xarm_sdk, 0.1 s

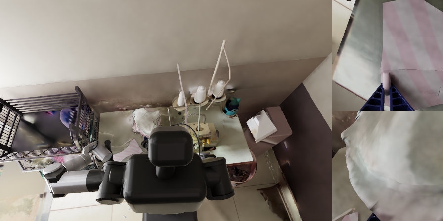R 382 149 34, 82 48 -31, 31 -83 -47, 0. L 153 410 21, -10 19 -98, 54 -81 -22, 9. Camera -144 -13 1303, 50 -1 -87, -4 -100 -2
right.set_servo_cartesian([381.6, 149.1, 34.0, -123.4, -55.6, -30.9])
right.set_gripper_position(0)
left.set_servo_cartesian([153.1, 410.5, 20.5, -167.5, -1.3, 33.5])
left.set_gripper_position(70)

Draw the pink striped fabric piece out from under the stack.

right.set_servo_cartesian([381.4, 149.2, 33.9, -123.4, -55.7, -30.8])
left.set_servo_cartesian([158.1, 409.4, 21.5, -168.1, -1.9, 33.6])
left.set_gripper_position(0)
